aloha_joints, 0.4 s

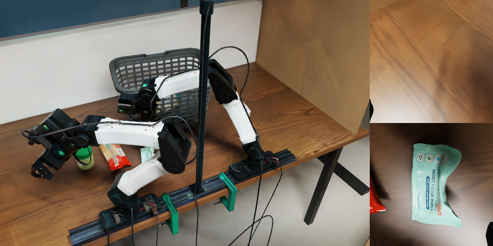R joints 61 116 98 -65 12 75, 232 95 125, 24 -2 -97, -24 -97 -4, 95. L joints 52 45 41 -37 1 0, 166 460 217, 48 58 -65, 77 -64 0, 109. Camera -694 388 949, 71 -35 -61, -44 -90 0
[0.901, 0.792, 0.712, -0.638, 0.019, 0.002, 0.99, 1.059, 2.025, 1.711, -1.137, 0.214, 1.314, 0.86]

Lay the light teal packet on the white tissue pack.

[0.901, 0.792, 0.712, -0.638, 0.019, 0.002, 1.00, 1.061, 2.072, 1.720, -1.153, 0.248, 1.333, 0.87]
